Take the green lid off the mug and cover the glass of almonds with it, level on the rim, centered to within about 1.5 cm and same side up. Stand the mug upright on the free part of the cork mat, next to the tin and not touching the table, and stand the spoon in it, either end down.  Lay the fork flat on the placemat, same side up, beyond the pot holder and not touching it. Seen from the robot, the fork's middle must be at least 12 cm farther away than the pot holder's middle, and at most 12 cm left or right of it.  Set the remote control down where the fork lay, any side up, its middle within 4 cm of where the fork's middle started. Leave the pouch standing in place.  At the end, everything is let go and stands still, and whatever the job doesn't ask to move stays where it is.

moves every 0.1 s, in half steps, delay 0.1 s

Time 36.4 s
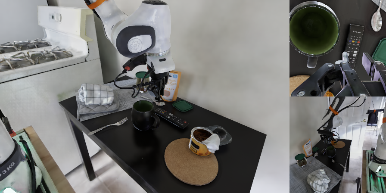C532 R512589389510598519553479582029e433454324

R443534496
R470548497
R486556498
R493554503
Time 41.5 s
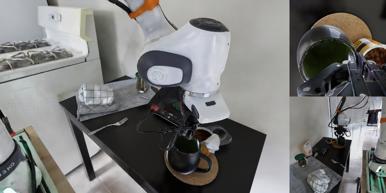C532 R539597339511598516556481580007e445457320

R514498502
R512498503502496499521
R512498503502496499521
R512498501502496499520
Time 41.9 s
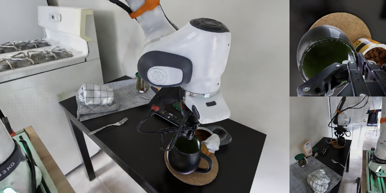C532 R540597339511598516556480581016e445457320

R509496500502498499511
R504494498
R500492500
R496494502
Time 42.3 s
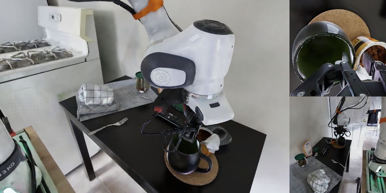C532 R542597339512598517555479581028e446458320

R495494503
R492496502
R494496501
R494496501
R494496501
R494496501
R494496501
R494496501
R494496501
R493496499
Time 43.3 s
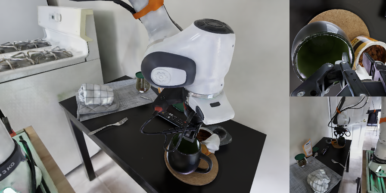C532 R541596340512598517555479581028e446458320

R495498498
R495500498
R496502497
hold
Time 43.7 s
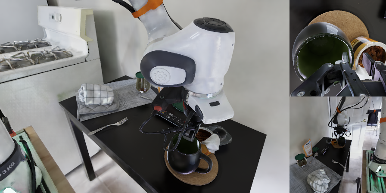C532 R541596340511598518555479581028e445457319

hold
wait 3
R500474496
R496450491
R488440503
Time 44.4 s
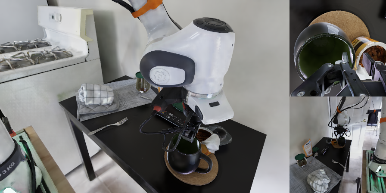C532 R541594339512598518555479581028e443456318

R478438519
R462462560496500500500
R452486594493502499500
R441512628488504499500
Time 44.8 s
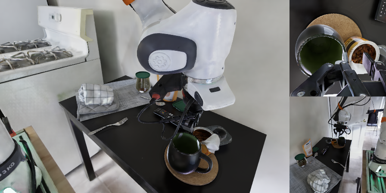C532 R537587347511598518556479580028e438454318

R440528648488504497500
R445536657488504494500
R450540659488506493500
R455546657488506493500
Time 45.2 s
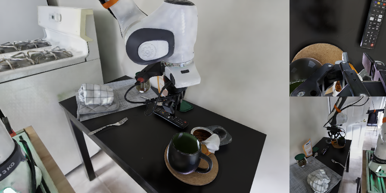C532 R527589368512598514557482580028e436454322

R461552659488506493500
R467554662489506492500
R473554666489506492500
R477554666489506492495
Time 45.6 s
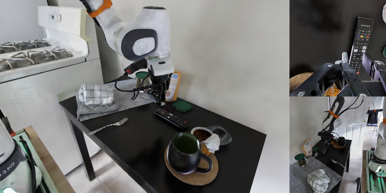C532 R516595393513599509559485579027e436457333

R480556667489504492495
R485554654488504493500
R489550638488504493500
R496544617488504493500
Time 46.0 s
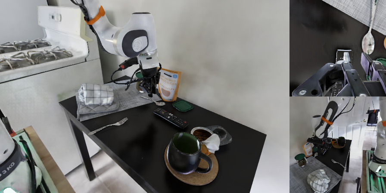C532 R510599413515599506560486578023e436462343

R501538599488504493500
R508530576490502494500
R511526559490502494500
R515522540491500495500
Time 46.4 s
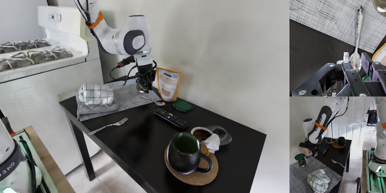C532 R507602425516599504562487578023e436467351

R516518524493500495500
R516516515494500496500
R514516511494500496500
R511514510494500496500
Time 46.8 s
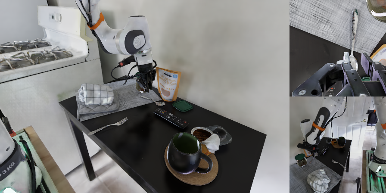C532 R508603426516599503562487577023e436469354

R511514513494498496500
R510514511496498495500
R506512508
R504508505
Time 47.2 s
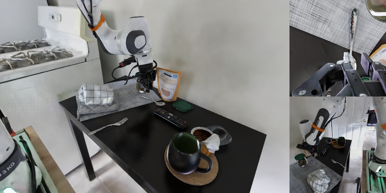C532 R509604427518598501561488578023e436470355

hold
hold
R499496498
R499496498
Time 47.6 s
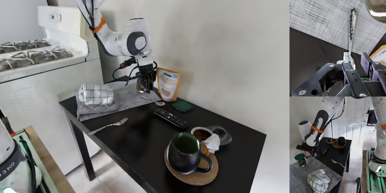C532 R509605428519598501561488578023e437471356

R496496497
R496496497
R496496497
R496496497
R496496497
R496496497
R500518500
R503542501500502500500
R505560502
R511574504
R512574507
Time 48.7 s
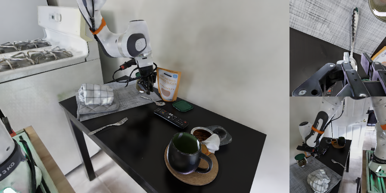C532 R509609427518598499561489578023e437472358

R514566511
R516554515
R517546516505504502500
R517534516505504502500
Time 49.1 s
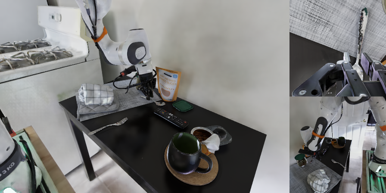C532 R510616426519598499561489579023e439476361

R514526515505504502500
R510520517505504502500
R508518516506504504500
R508516516506504504500
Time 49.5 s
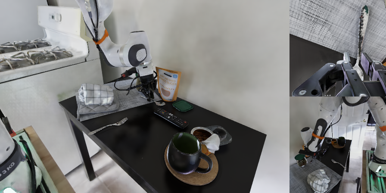C532 R511617426520598498561489578023e439477362

R507518514506504504500
R506516513
R504514509
R503508505500498500477
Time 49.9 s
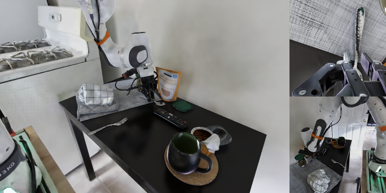C532 R511619428518598500563488576023e440479362

R502502504500498500477
R499496503500498500480
R497496499500498500489
R496496497500498500494
